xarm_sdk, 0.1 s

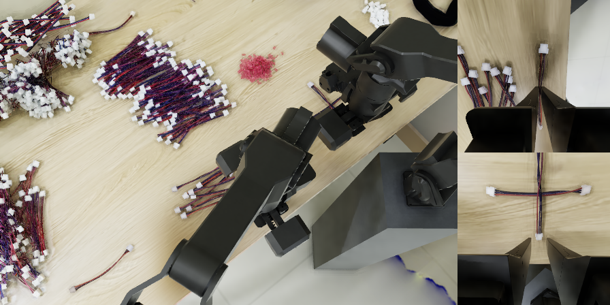R 162 -284 25, -3 1 -100, -2 -100 -1, 20. L 146 -50 22, 0 2 -100, -100 9 0, 2. Camera 35 94 796, 27 -20 -94, -60 -80 0
right.set_servo_cartesian([162.0, -284.0, 25.2, -179.7, 1.7, -1.0])
right.set_gripper_position(195)
left.set_servo_cartesian([146.5, -50.4, 22.2, -179.8, 1.0, -94.9])
left.set_gripper_position(18)

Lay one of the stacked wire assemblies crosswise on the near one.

right.set_servo_cartesian([163.8, -287.2, 56.0, -179.7, 1.8, -1.0])
right.set_gripper_position(207)
left.set_servo_cartesian([148.1, -47.4, 54.7, -179.6, 0.9, -94.8])
left.set_gripper_position(0)
